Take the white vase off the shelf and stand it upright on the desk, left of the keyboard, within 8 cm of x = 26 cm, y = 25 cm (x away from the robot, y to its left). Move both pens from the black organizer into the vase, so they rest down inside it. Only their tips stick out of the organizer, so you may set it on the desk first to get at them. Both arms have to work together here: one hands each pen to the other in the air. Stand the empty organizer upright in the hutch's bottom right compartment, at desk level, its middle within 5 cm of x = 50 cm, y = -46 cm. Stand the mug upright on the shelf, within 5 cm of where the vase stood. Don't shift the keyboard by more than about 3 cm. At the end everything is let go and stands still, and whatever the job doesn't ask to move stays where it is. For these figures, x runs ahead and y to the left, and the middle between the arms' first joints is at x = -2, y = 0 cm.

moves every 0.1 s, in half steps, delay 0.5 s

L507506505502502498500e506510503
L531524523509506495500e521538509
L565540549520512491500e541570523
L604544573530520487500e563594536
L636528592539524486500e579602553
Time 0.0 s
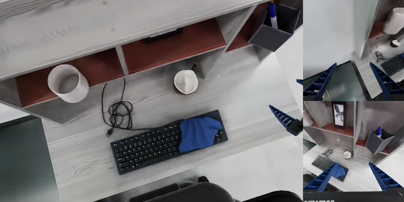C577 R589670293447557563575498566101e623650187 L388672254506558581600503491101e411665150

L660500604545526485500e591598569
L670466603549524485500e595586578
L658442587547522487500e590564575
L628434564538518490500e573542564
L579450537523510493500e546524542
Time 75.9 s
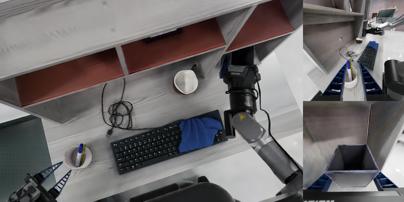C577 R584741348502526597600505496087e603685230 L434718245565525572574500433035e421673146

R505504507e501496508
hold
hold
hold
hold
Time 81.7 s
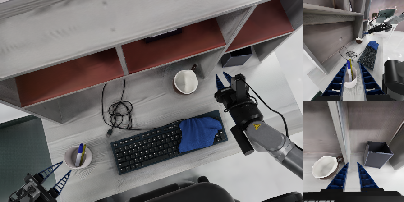C577 R558741328466543584593499538027e618671227 L434718245565525572574500433035e421673146

hold
hold
hold
R497512504
R495522505
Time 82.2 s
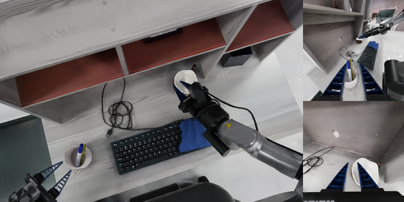C577 R526744321444542572579500561027e609679235 L434718245565525572574500433035e421673146

R493528507
R495528507
R497524506
R499520504
R502520500
R502512500500502500473
R502506500500502500473
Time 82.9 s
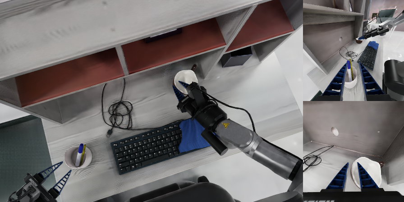C577 R525748322444542572579500561027e606682234 L434718245565525572574500433035e421673146

R500500500500500500487
R502502498498500500493
R502502498500500500493
R500502500500500500493
R502490500e514486516
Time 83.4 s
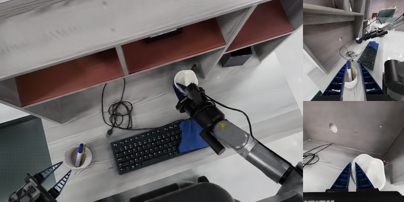C577 R524752322445542572579500561011e601686231 L434718245565525572574500433035e421673146

R500478498
R496478501
R493474503
R498470502
R497464504
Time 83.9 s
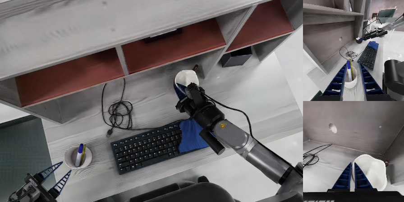C577 R525752322445542572580501560008e602686231 L434718245565525572574500433035e421673146

R495464503
R495464503
R496470501
R496484501
R498492502
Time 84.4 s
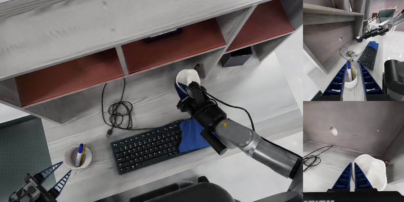C577 R525747322445543572580501560008e607681236 L434718245565525572574500433035e421673146

R497494504
R497494504
R497494504
R498496502
R498496502
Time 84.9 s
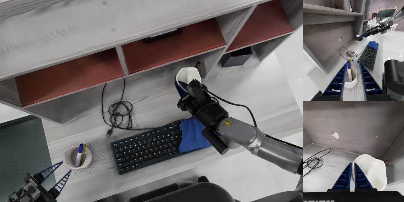C577 R525742322445543572579501561008e610677239 L434718245565525572574500433035e421673146

R498496502
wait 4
R490498498500498500493e497500506
R462492494497494506493e491500519
R424484484494488511493e480502535
R391478473492484515493e470500550
R369472459488478514493e460496565
R360468448486474512493e454488572
R364466438486472510493e448480577
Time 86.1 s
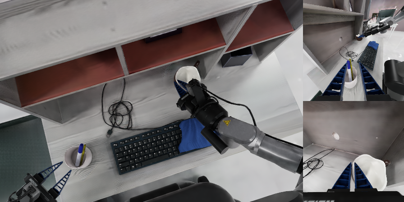C577 R523741322444542571579501561008e609676241 L434718245565525572574500433035e421673146

R375472430487470506493e445472579
R396482427488472500493e444464576
R420490431489474494493e445456570
R441496438491476491493e448454563
R461502451496480487493e454454551
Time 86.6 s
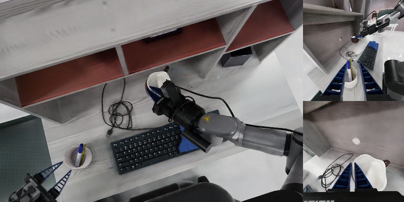C577 R494735313429542556567517572008e600675255 L434718245565525572574500433035e421673146

R479506464498484488493e461458541
R490506476498488490493e471466530
R498506488499494492493e483478518
R499502494e493492507
R501502496
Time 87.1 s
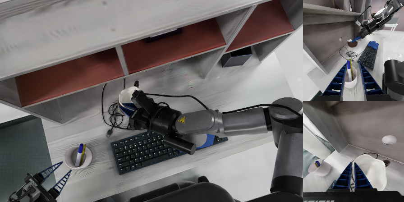C577 R473732296420550534551525582008e587666272 L434718245565525572574500433035e421673146

hold
hold
hold
R463466478507490505493e483498505
R375374416525466522493e440490519
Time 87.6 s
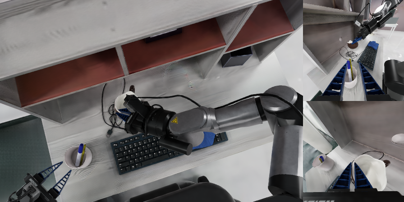C577 R470733292421555528547523585008e581659278 L434718245565525572574500433035e421673146

R302268330544440541493e392476528
R364330370532458529493e422482518
R399324345532458531493e417474513
R416304311543452535493e403462511
R444350341526460528493e430472505
R484428423514482514493e465484501
R494472475509494505493e484492500
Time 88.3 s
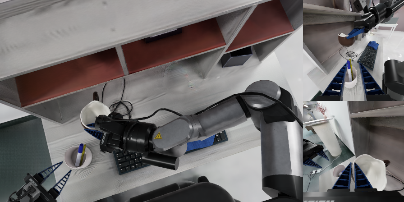C577 R446706271408537515520509598008e569657281 L434718245565525572574500433035e421673146

R495482477501494504493
R497498504
hold
hold
hold
